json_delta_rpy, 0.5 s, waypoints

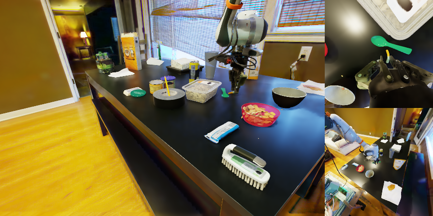R 543 -246 27, -1 2 -100, 83 -56 -2, 31. Camera 154 506 322, 73 -53 -44, -61 -79 -6

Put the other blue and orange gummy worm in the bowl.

{"arm": {"position": {"x": 8.8, "y": -7.2, "z": -11.4}, "rotation": {"roll": -1.0, "pitch": -0.4, "yaw": -0.2}, "grip": 0.00}}
